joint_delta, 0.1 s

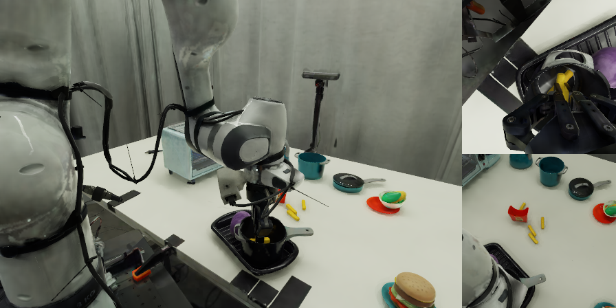R joints -6 11 4 -155 -1 165 31, 402 -14 63, -2 1 -100, 53 85 -1, 11. Camera 26 -385 496, 57 73 -37, 79 -61 0

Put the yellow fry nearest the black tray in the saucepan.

R494508502502490516503489
